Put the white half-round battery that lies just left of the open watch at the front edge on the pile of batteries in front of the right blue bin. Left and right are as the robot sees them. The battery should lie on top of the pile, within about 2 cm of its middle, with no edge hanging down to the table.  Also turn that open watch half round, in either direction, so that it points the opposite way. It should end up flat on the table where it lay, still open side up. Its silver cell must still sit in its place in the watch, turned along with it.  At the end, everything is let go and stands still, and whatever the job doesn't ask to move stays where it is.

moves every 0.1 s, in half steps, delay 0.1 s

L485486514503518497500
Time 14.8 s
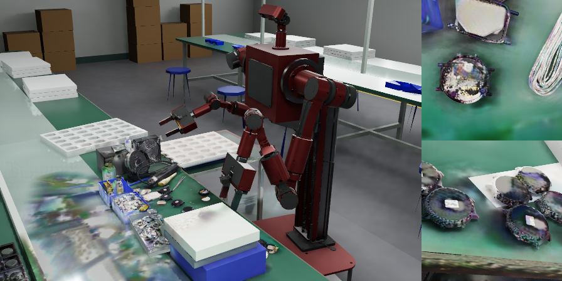C520 R436691809412537471459469586092e562688875 L513689609472595489467501594092e563688620

L471472523507534494500
L449448541511558495500
L433432556515580496500
L424422563519586503500
L425422565521586509500e430424459
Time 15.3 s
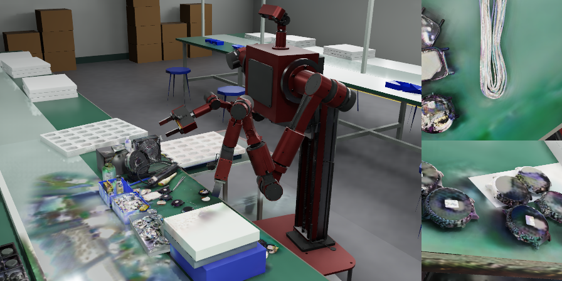C520 R436691809412537471459469586092e562688875 L500676622477596517527489596092e548677617

L425422565523584516500e449428450
L427422560522584521500
L426422562525580528500
L426422562526576534500
L436434553524562533500
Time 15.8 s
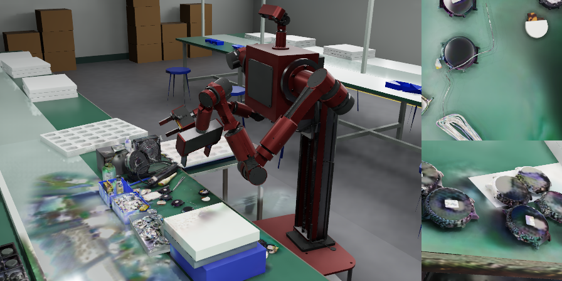C520 R436691809412537471459469586092e562688875 L481656640485584553589488544092e534660612

L444442545521550529500
L464462527514532519500
L481478514508516512500
L492492502504506505500
L497500497
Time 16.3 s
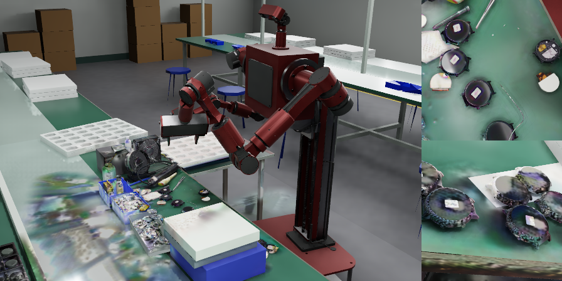C520 R436691809412537471459469586092e562688875 L472648648489574566599500517092e528653612

L499502496
hold
L499500496
hold
L508520508493494496500
L518542518487490491500
L530574533479484485500
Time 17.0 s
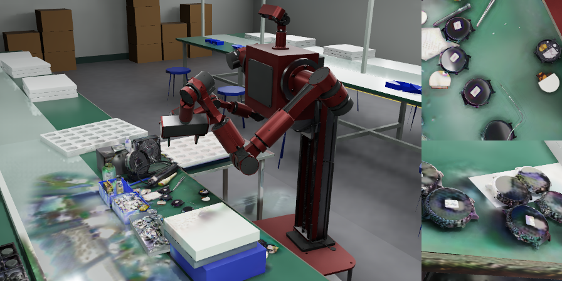C520 R436691809412537471459469586092e562688875 L474651649488577562598497522092e530656614

L539596543472476481500
L543608548470474481483
L544610546468472484483
L543614544468470484476
L542614544469470486480
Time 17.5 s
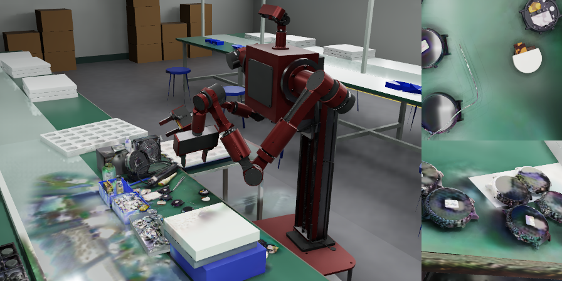C520 R436691809412537471459469586092e562688875 L484678660489593535587492548064e538671625

L538614539468470488487
L533614534468470490491
L524602525477480494500
L518590518486488496500
L510560507493494498500
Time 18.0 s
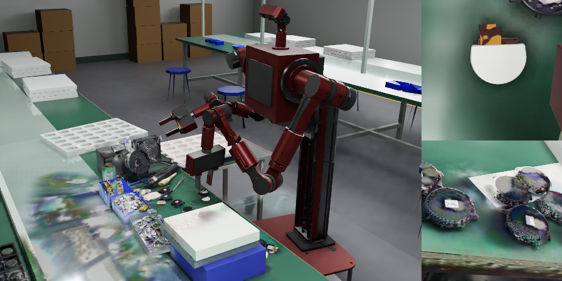C520 R436691809412537471459469586092e562688875 L491706668492599510574499568051e548683634

L505534503
L499514498
L500504500
hold
hold
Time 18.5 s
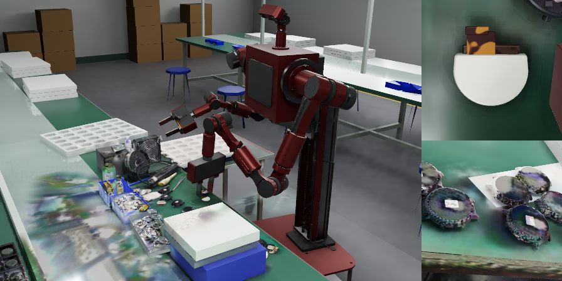C520 R436691809412537471459469586092e562688875 L492710669492599509573500568051e552686633

L504508499
L508516500
L508524500500500500493
L504528501500500500493
L502522499
L502512499
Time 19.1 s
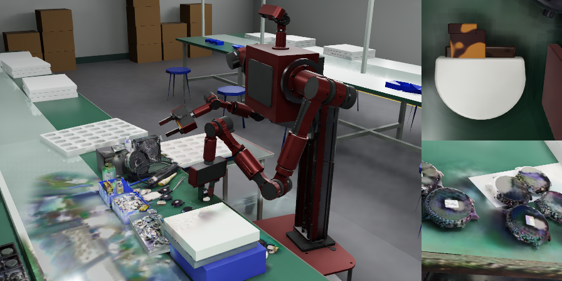C520 R436691809412537471459469586092e562688875 L493715669492599510573500568045e555688633

L500504500500500500479
L500502500500500500479
L500500500500500500492
L500500500500500500492
L500500500500500500492
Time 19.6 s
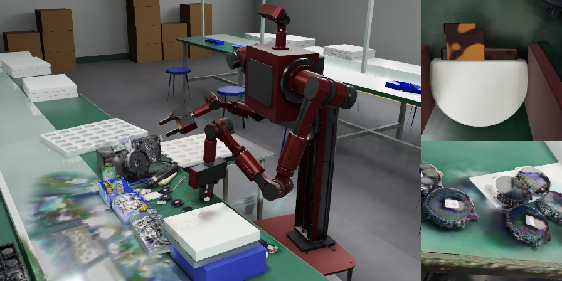C520 R436691809412537471459469586092e562688875 L493716669492599510573500568033e554687634

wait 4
L494480502500498500490
L488460501500496500490
L450446508501480502490
L419442514501466504490
L400454520502462506490
L394468522502462506490
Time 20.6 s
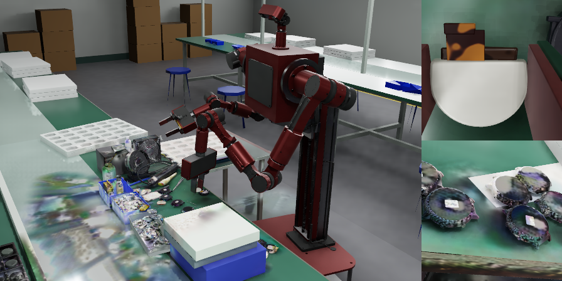C520 R436691809412537471459469586092e562688875 L479705671489599508557500582033e543680640

L390478523504462505490
L388486521504462505490
L388492521504462505490
L388494521504462505490
L388498521505464505490
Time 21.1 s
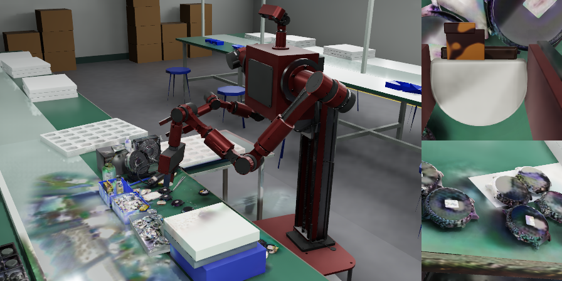C520 R436691809412537471459469586092e562688875 L450703677482598505524499597033e529666651

L390500523505464505490
L405500518505470503490
L418500517504478501490
L447500511502488499490
L469496507
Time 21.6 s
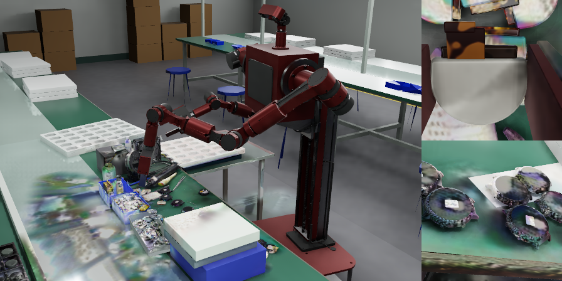C520 R436691809412537471459469586092e562688875 L427704681480598504500496600033e517649658

L486500502
L496498501
hold
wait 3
L499508502
L499516502
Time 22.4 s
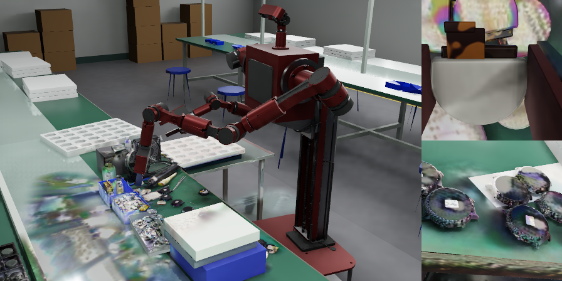C520 R436691809412537471459469586092e562688875 L425704681480598504499496600033e515645659

L497526503
L497532503
L499530502
L501524502
L500516500
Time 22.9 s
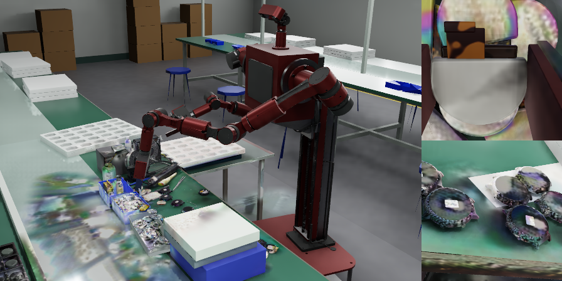C520 R436691809412537471459469586092e562688875 L424711682480598504499495600033e515645660

L500508500
L500502500500500500514
L500500500500500500512
hold
hold
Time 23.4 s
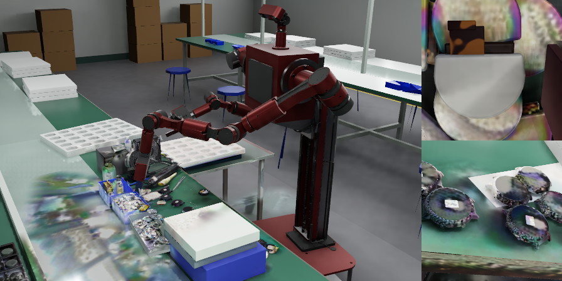C520 R436691809412537471459469586092e562688875 L424712682480598504499495600045e516646660

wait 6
L509478502
L519456501
L562452499503482497508
L601454497507462494508
L622478499507454488508
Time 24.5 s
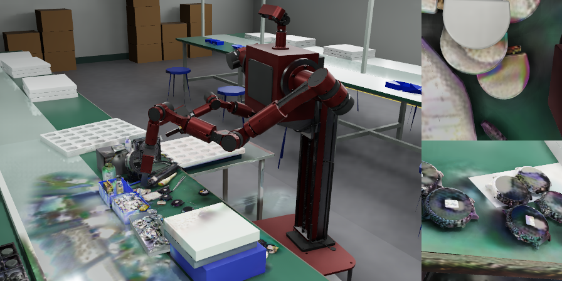C520 R436691809412537471459469586092e562688875 L436701682481598504485493599052e522655661

L627490500506452484506
L631502501505452482500
L631508501504452484500
L629518501502452485500
L627522502500452484500
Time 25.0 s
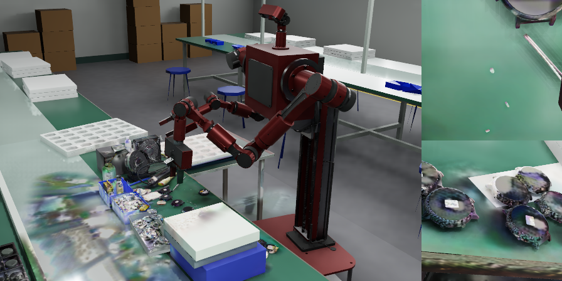C520 R436691809412537471459469586092e562688875 L470701681493600502442495581058e537672670

L611526502499466488500
L592528503500480492500
L559522502501490496500
L532516502
L513508501
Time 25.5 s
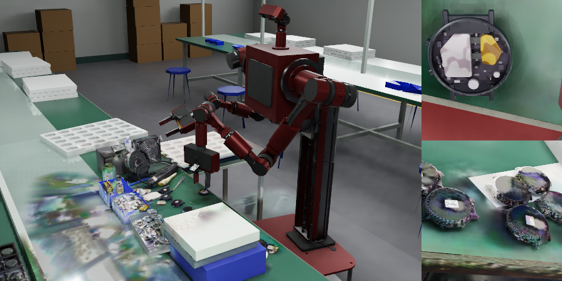C520 R436691809412537471459469586092e562688875 L490707682500600501428499569058e550681676

hold
hold
hold
L504512499
L508526500
L507536502500500500494
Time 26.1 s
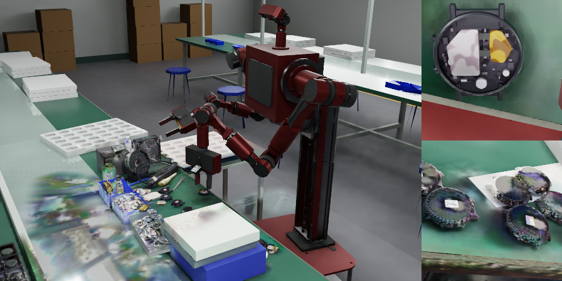C520 R436691809412537471459469586092e562688875 L491710681500600501428499569058e552683676

L504542501500500500494
L504530499
L502516499
L500506500500500500482
L500502500500500500482
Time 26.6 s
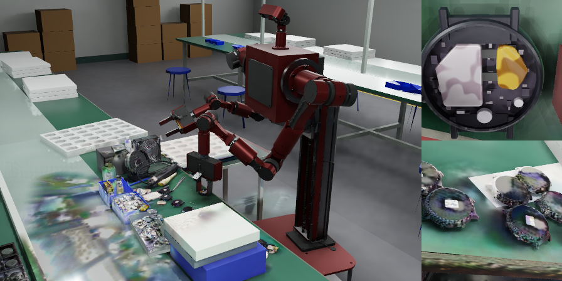C520 R436691809412537471459469586092e562688875 L491716682500600501428499569042e556686675

L500500500500500500494
L500500500500500500494
L500500500500500500494
L500500500500500500504
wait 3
L500496500
L500492500
L500494500500522500500
L500494500500544500500
L499496498500576500500
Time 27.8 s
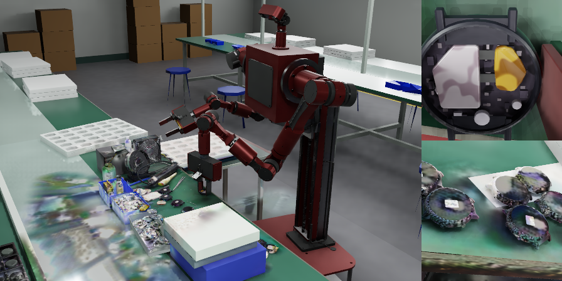C520 R436691809412537471459469586092e562688875 L492715682500600501440499580042e554686670

L500498500500602500500
L499500496498608501500
L499500496498610501500
L499500496500610500500
L499500496500610500500
